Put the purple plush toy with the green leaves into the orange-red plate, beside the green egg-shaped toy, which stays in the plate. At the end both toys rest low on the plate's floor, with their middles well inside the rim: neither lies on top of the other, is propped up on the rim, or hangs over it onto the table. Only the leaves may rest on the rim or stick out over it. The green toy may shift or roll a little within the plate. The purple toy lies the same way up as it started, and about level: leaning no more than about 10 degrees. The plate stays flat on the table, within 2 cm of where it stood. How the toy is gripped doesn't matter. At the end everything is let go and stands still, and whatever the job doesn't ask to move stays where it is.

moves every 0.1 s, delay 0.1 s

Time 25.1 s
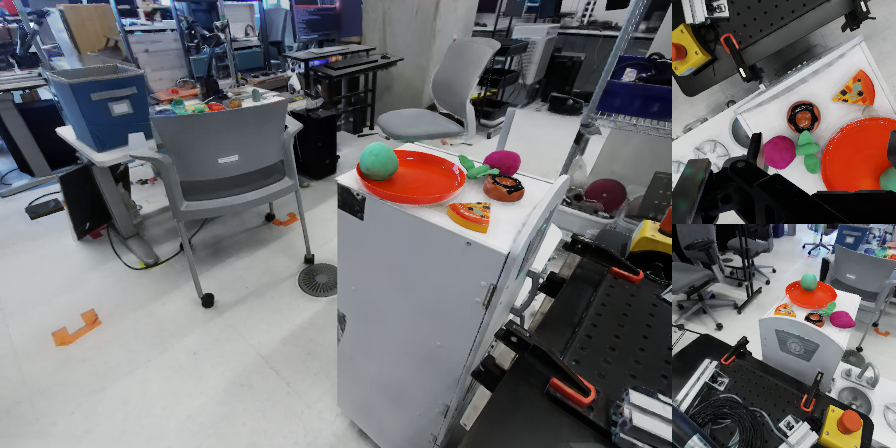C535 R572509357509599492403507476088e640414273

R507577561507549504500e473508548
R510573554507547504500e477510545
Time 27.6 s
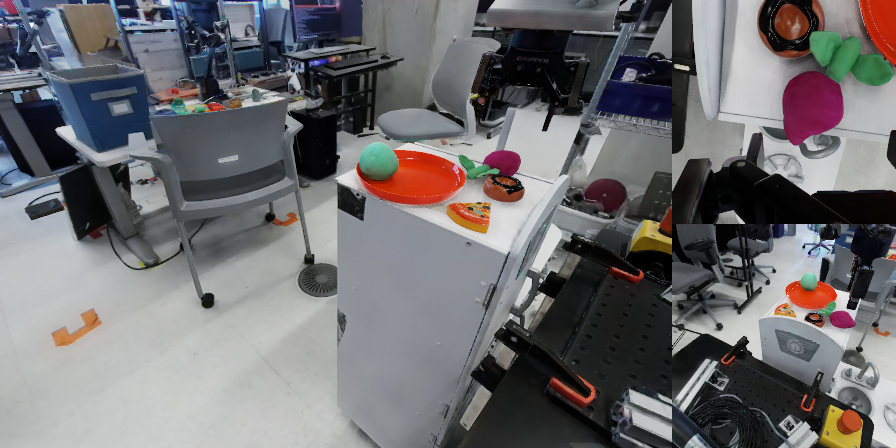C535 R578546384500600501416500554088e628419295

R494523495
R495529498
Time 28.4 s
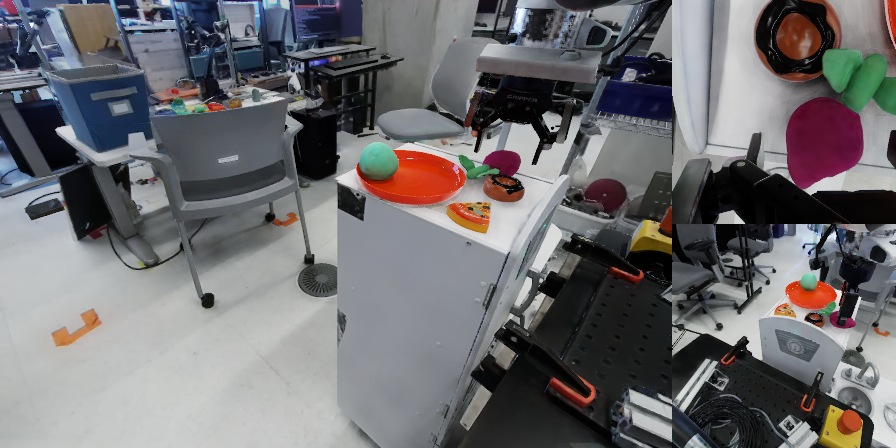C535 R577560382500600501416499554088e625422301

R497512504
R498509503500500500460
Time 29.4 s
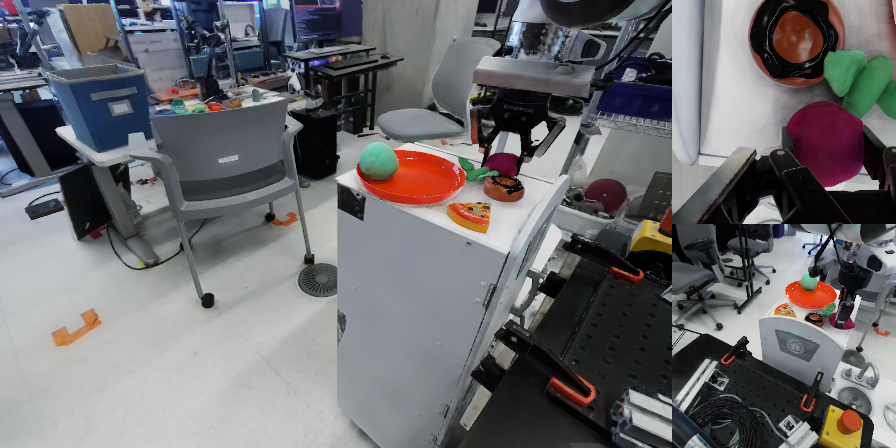C535 R577563382499600501416499555050e624423303

R498492503
R498479503500497500490
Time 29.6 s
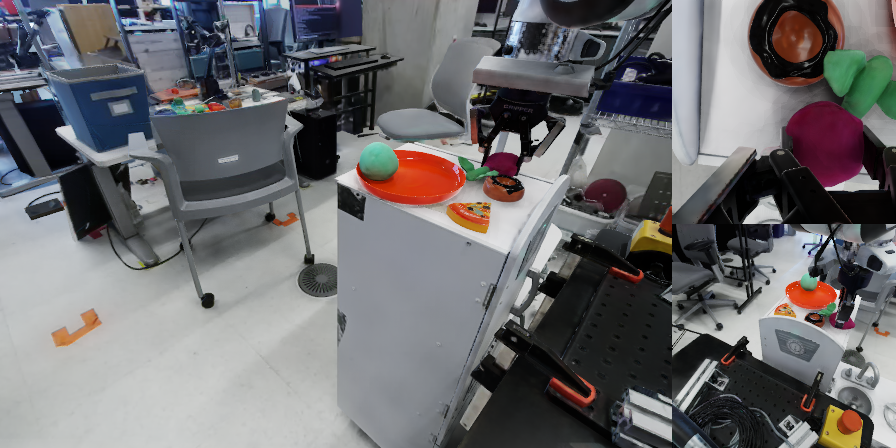C535 R577563382499600501416499555050e624423303

R498467502499496499490
R497455499499487499490
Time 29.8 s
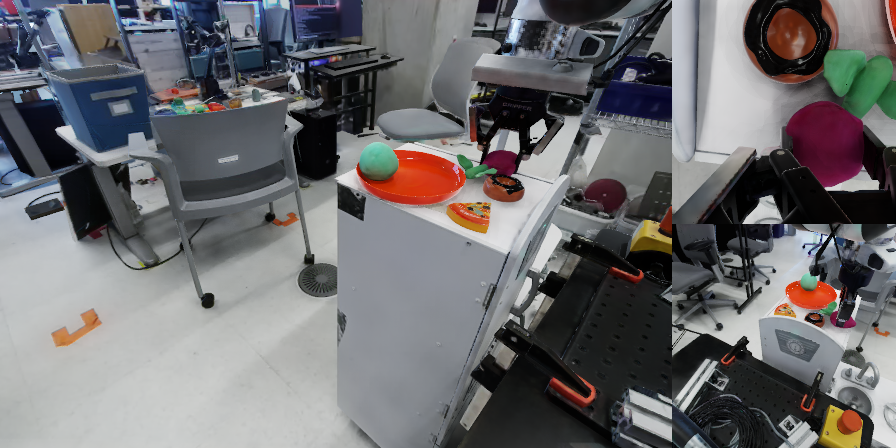C535 R576562383499600501416499555050e624423303

R496446497499480499490
R495447495499474499490
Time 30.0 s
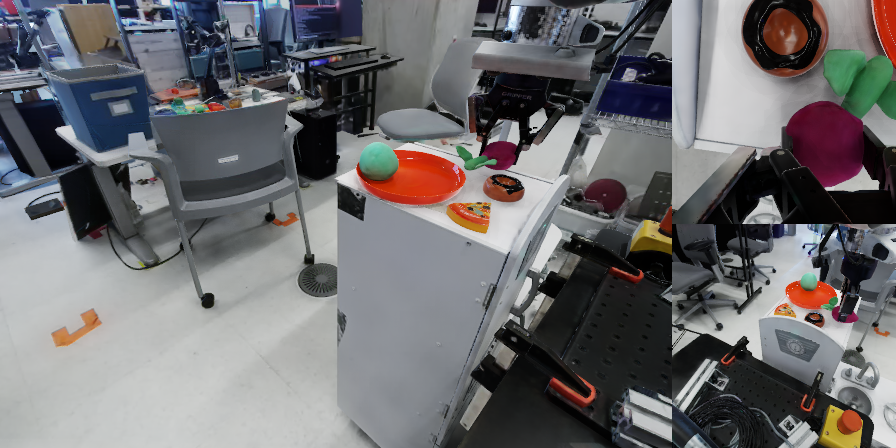C535 R575557384499600501414499551050e625422301

R496452494499472499490
R499467494499479499490
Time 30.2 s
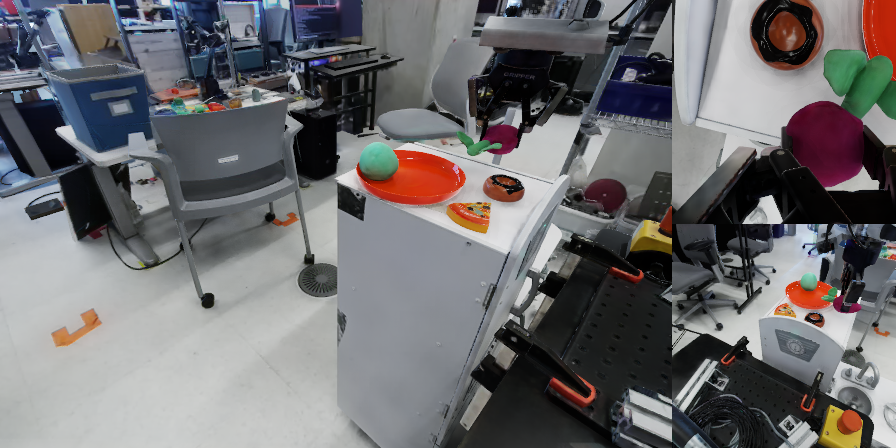C535 R573548384499600501407498537050e627420297

R502480495499486499490
R504489495499492499490
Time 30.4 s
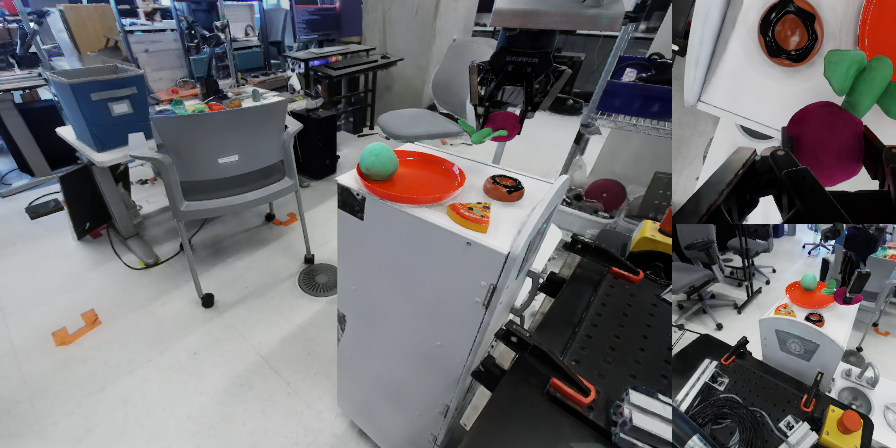C535 R572545383499600501405498531050e627419295

R505493496498495499490
R505494496498496499490
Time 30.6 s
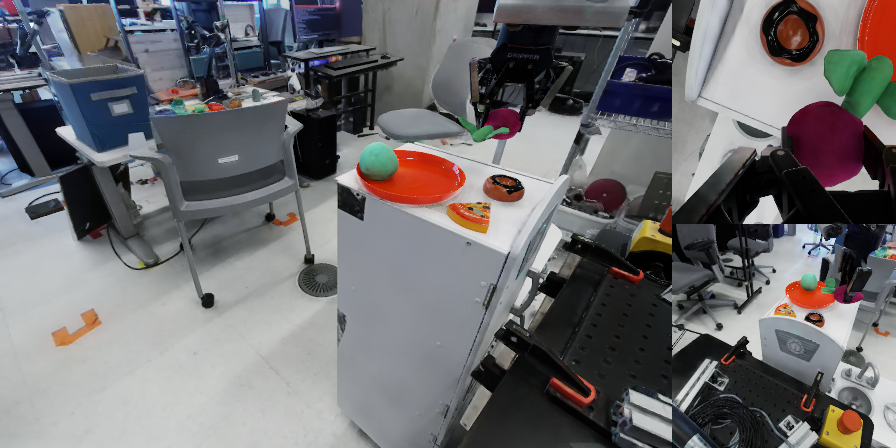C535 R572545383499600502404498529050e628419295

R505494496498497499490
R504493498
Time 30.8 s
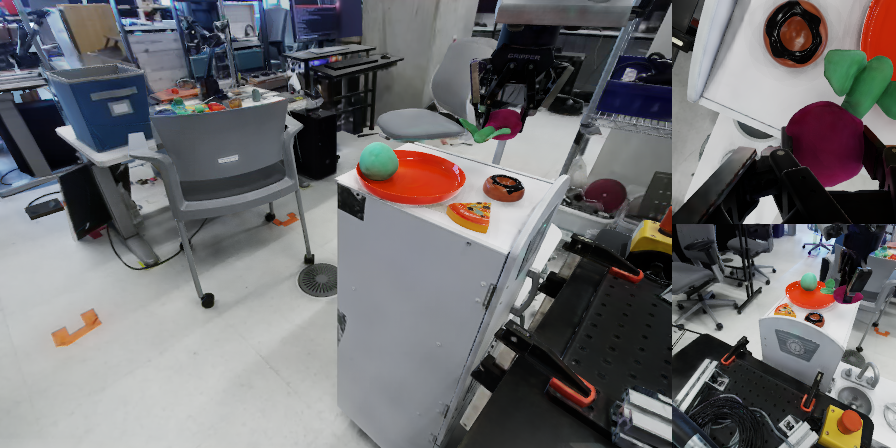C535 R573545383499600501404499527050e628419295

R503493499
R501495500
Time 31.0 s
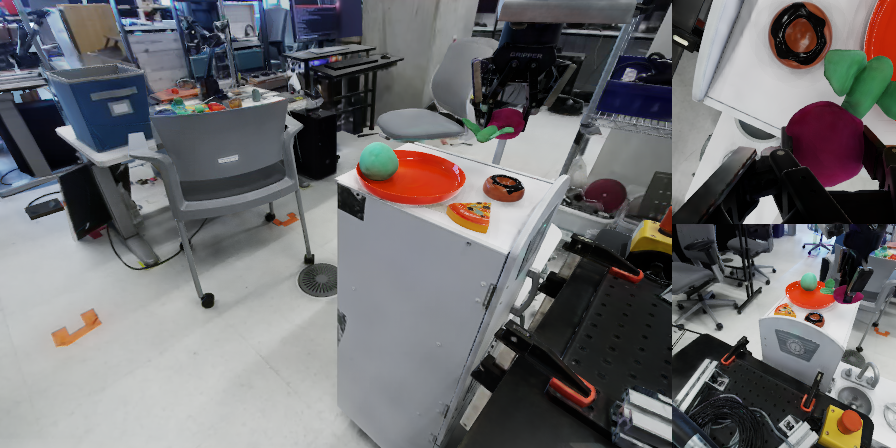C535 R573544382500600500403500526050e628419295

R500498500
hold
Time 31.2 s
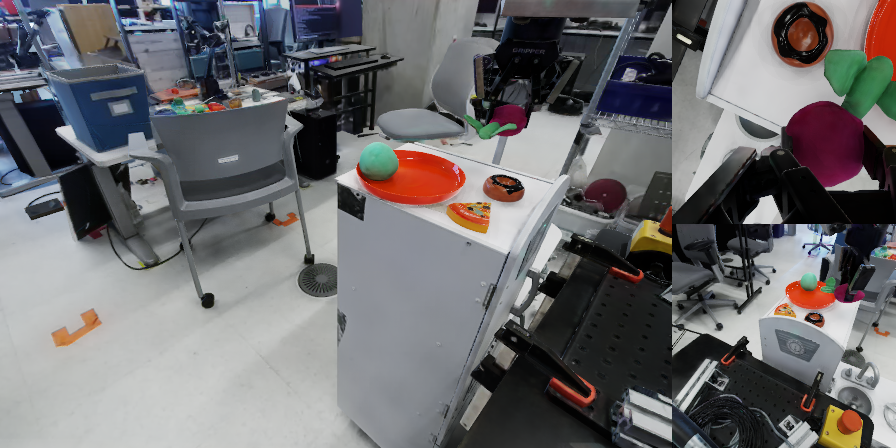C535 R574543382500600500403500526050e628419294

hold
hold
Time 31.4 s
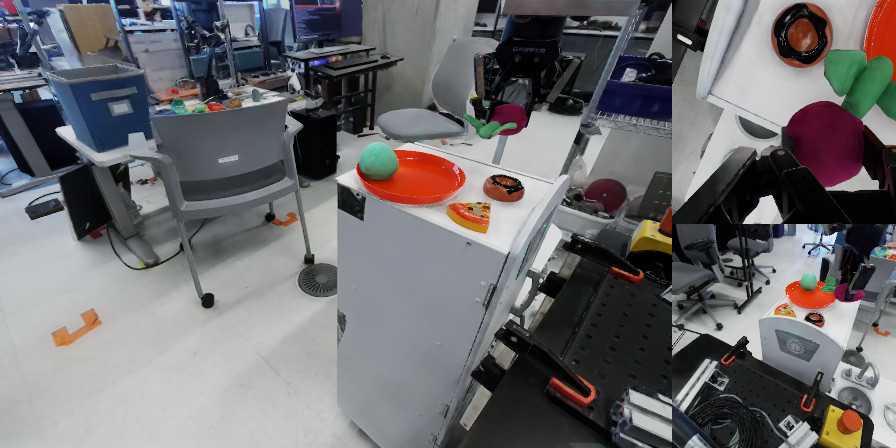C535 R573543382499600500403500526050e629419294

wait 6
R496502499500495500490
R493501499500490500490
R484501498501483500490
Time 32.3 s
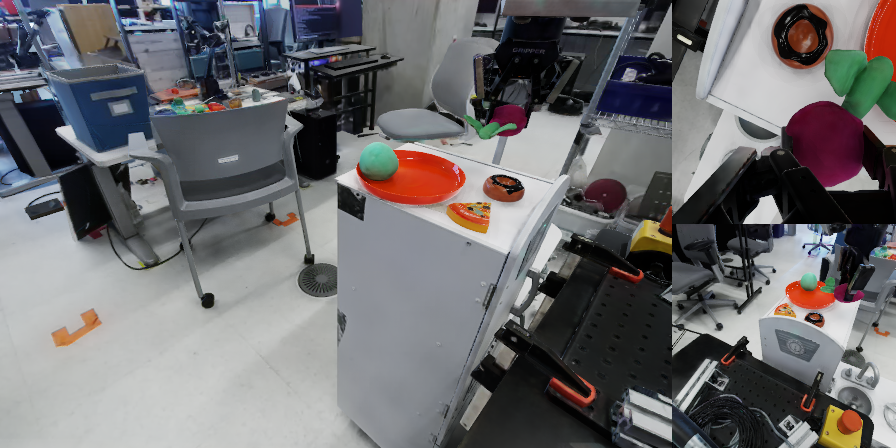C535 R573543382499600500403500524050e628419294

R476500498501478500490
R467500498501475500490
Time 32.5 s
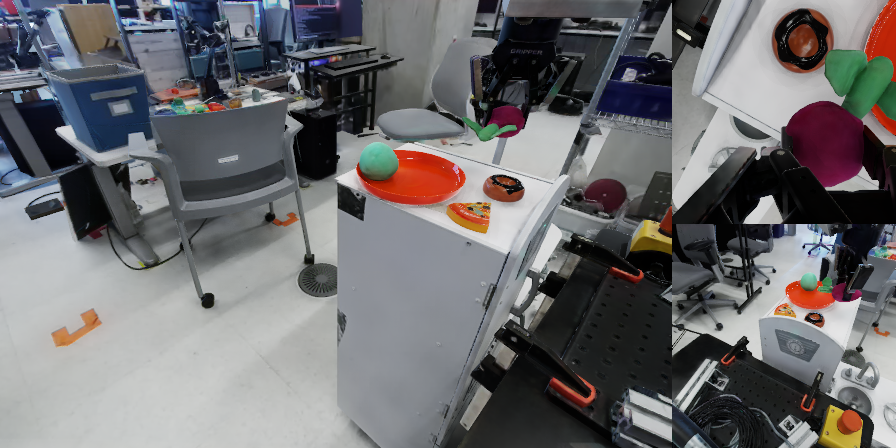C535 R571543381499600499401499515050e628419294

R461500498501473500490
R457501497501473499490
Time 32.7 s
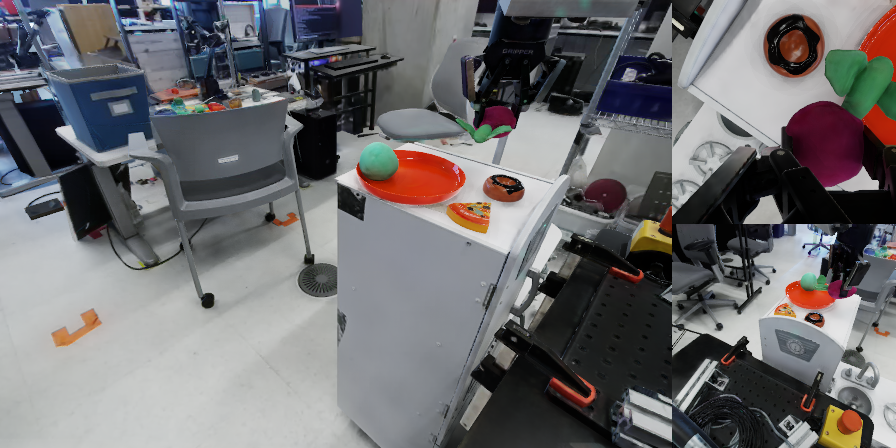C535 R566543380499600500400499503050e627419295

R455501497501472499490
R455503498501472498490
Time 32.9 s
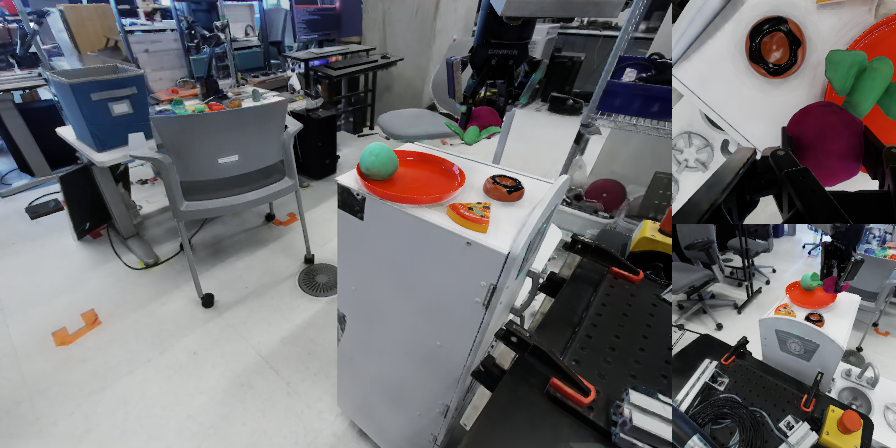C535 R560543379498600499401498489050e625420296

R455506500501472498490
R459511503501472498490
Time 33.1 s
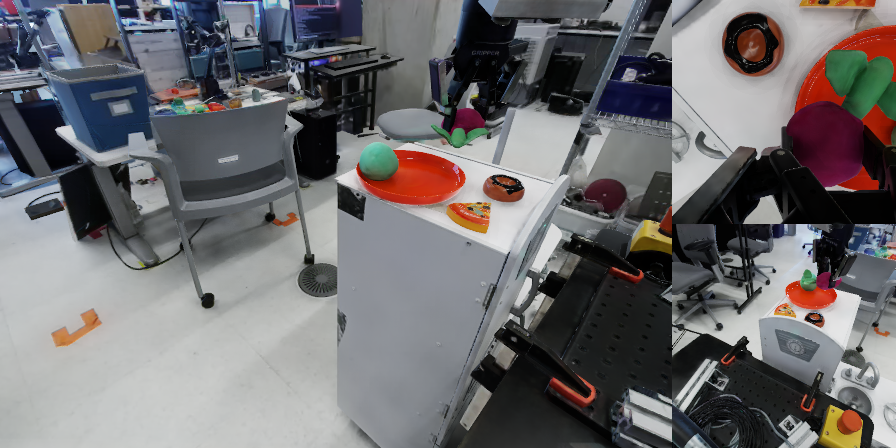C535 R551543377497600499404497473050e622422298

R462515506502471498490
R471521508502474497490
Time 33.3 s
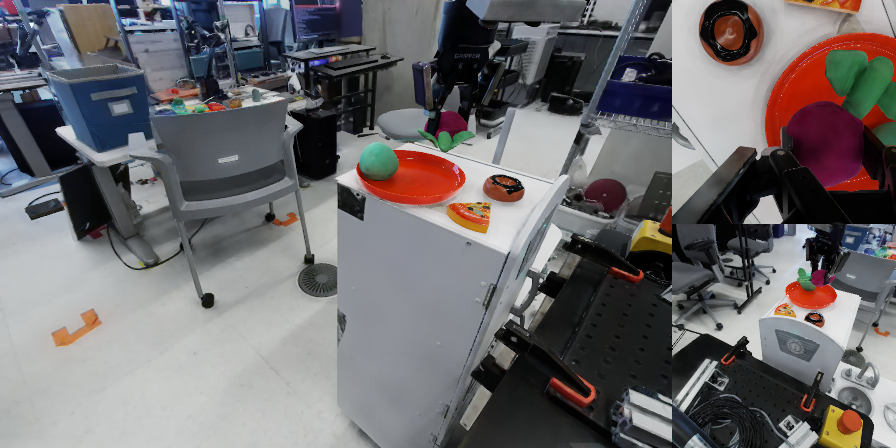C535 R546544376497600498407497463049e620423300

R478525509502478497490
R487529510503485498490
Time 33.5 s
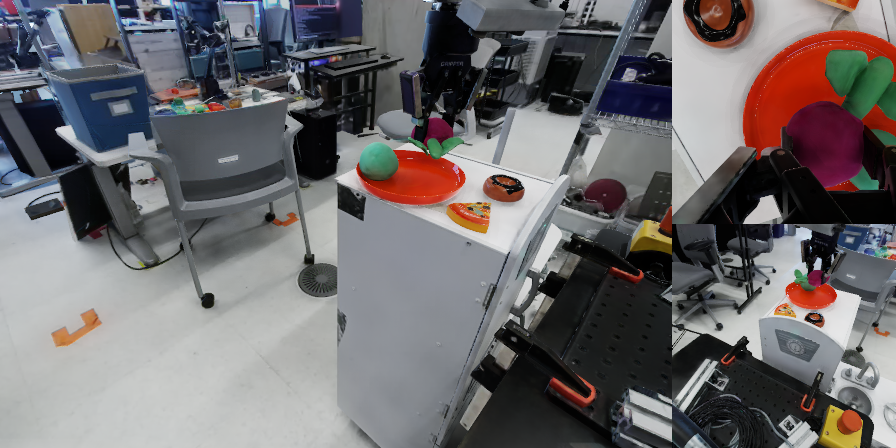C535 R542547376498600497413497451049e617425302

R493532510503491498490
R496530510504495499490
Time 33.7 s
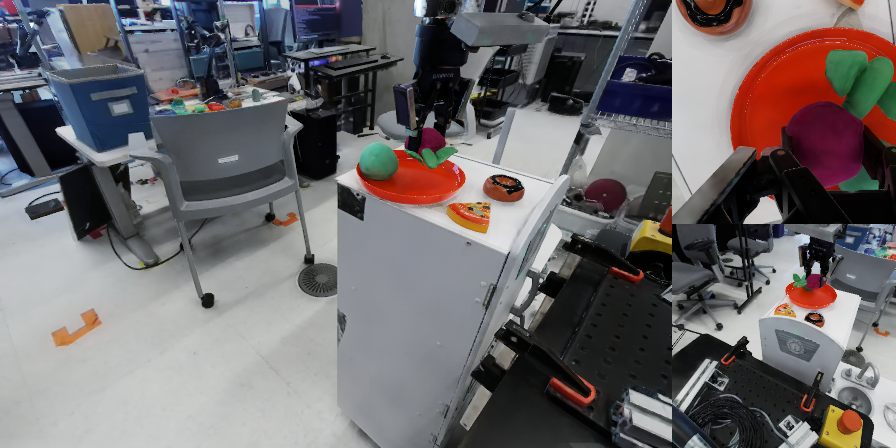C535 R540551376498600496416497446049e615427305

R497528509504496499490
R498522509504497499490
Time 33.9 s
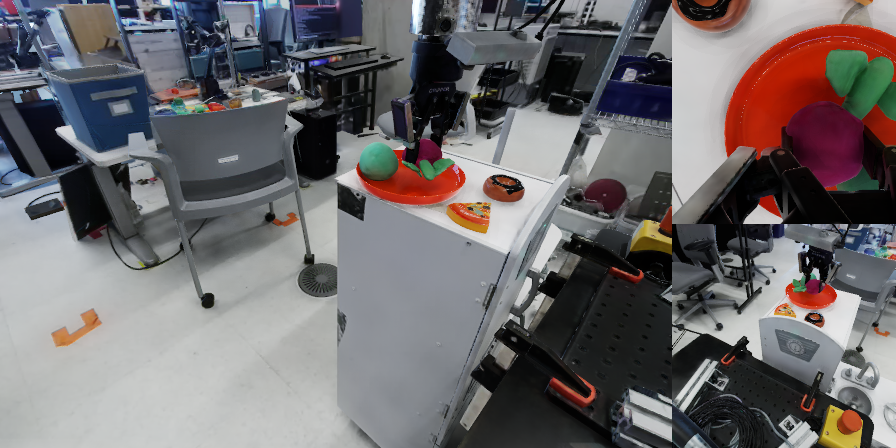C535 R540556376499600496417497444049e614429307

R498517509504497499490
R499511509504498499490
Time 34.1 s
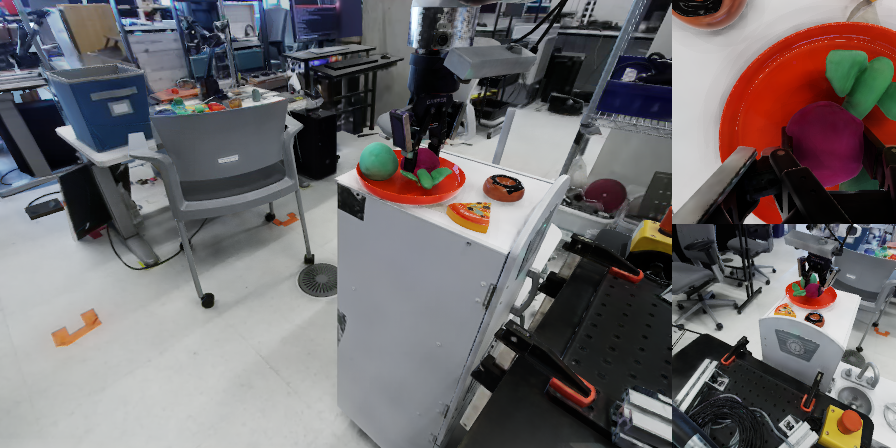C535 R540560376499600496417497444049e613430309

R499508509504498499490
R499505509504498499523
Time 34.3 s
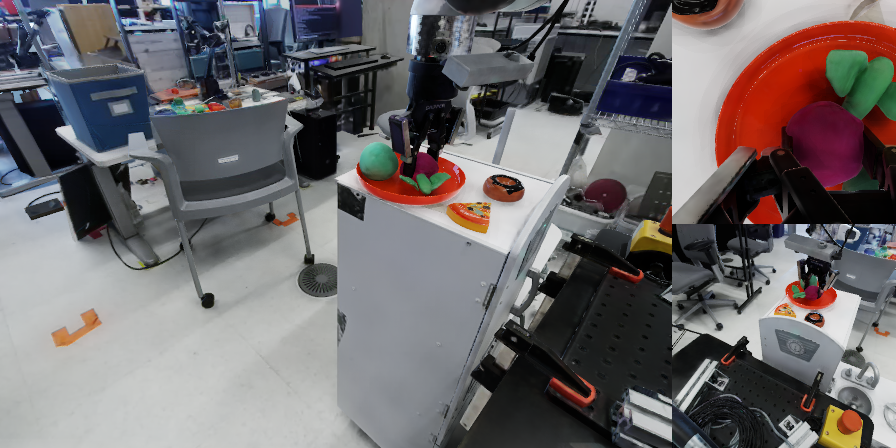C535 R540561376499600496417497444049e613431310

R500504508505498499523
R501503508505498499523
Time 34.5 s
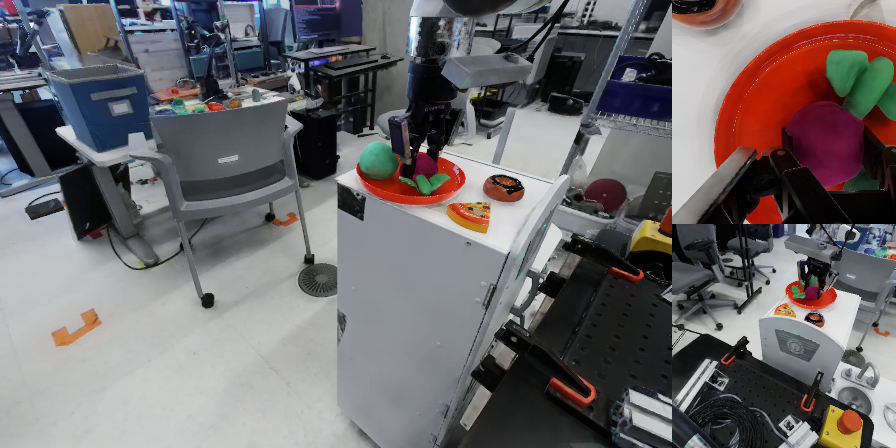C535 R539562376499600496417497444053e612431310

R502502506504498499517
R503500505504498499507
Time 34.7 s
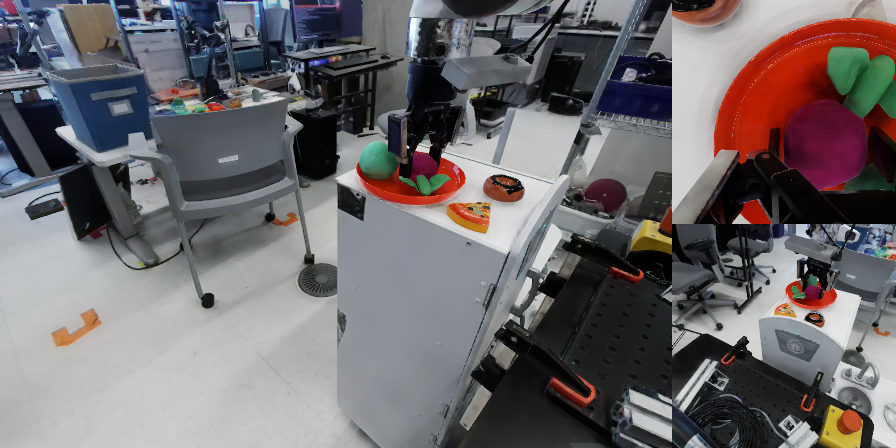C535 R539562376499600496417497444069e612431310

R504499504504498499500
R505491503504498499500
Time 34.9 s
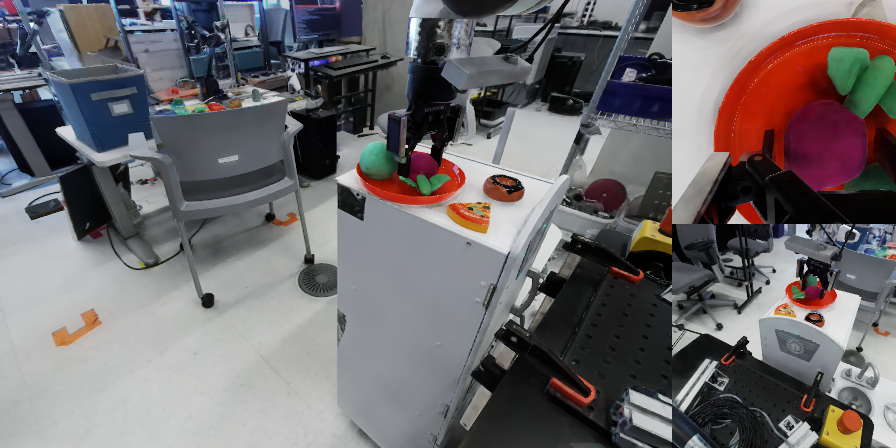C535 R539562376499600496417497444073e612431310

R506484502504498499500
R506467502504498499500
R506452501504498499500
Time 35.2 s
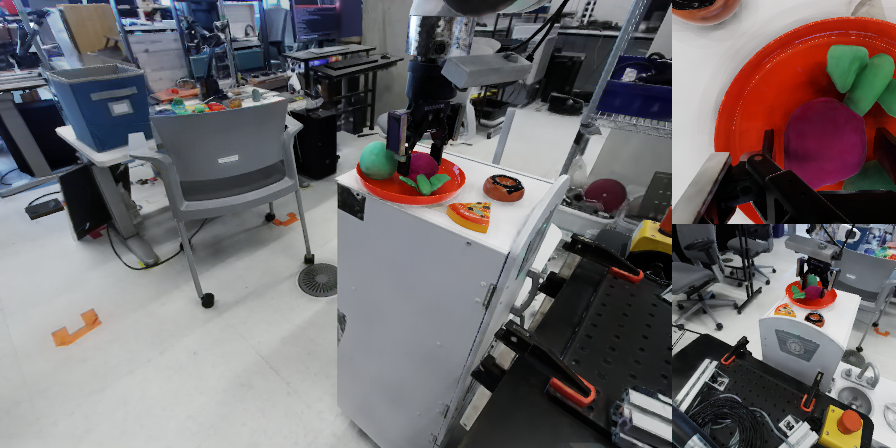C535 R539561377498600497418497444073e613430309

R507441500503499498516
R506436499502499499516
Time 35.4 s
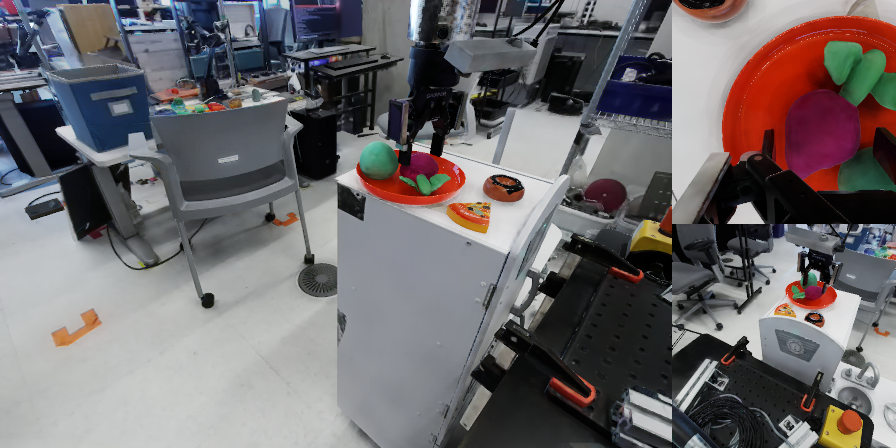C535 R539555377499600498418498443074e614429307

R505443498502499499514
R504453498
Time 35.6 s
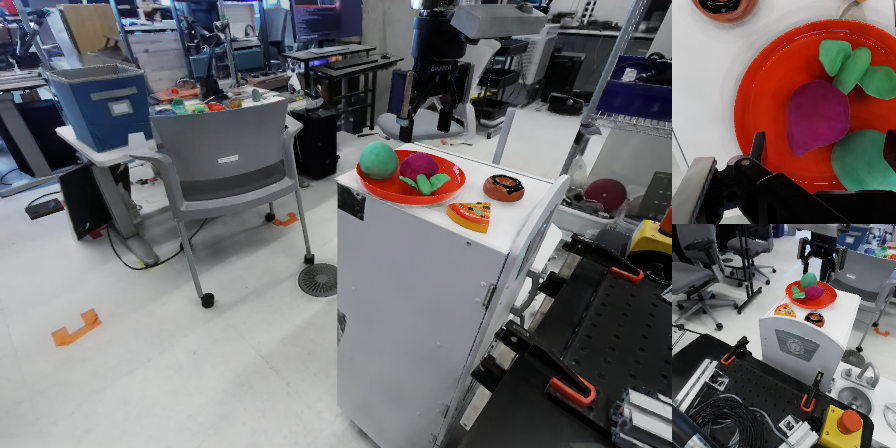C535 R540546377499600499418499443087e616426303

R504472498
R503486498
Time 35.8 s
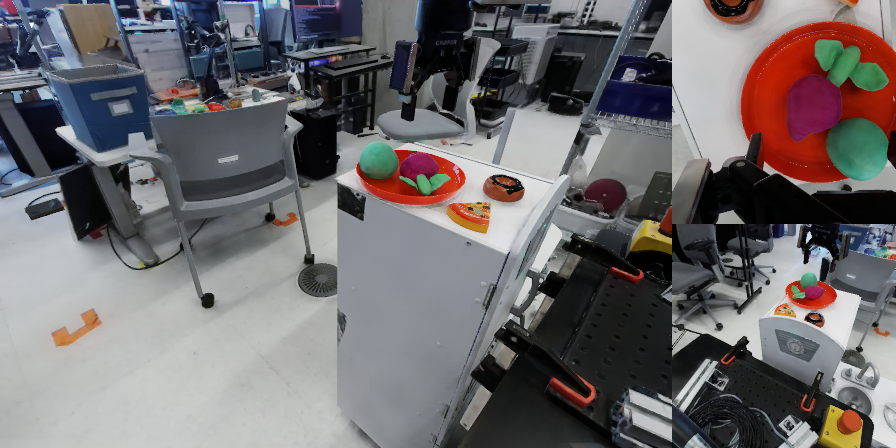C535 R540538377499600500418499443089e618424300

R503495498
R503498499
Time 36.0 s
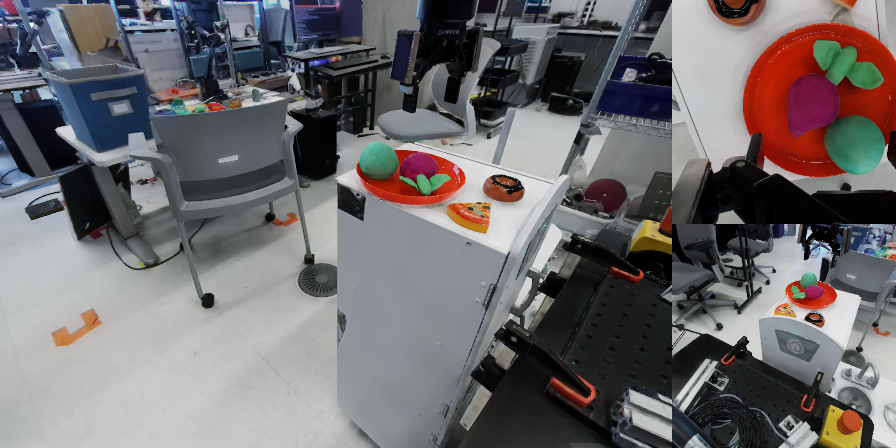C535 R540537377499600500418499443089e619423300

R502498499
R502498499
R502498499
R502498499
R502498499
R502498499
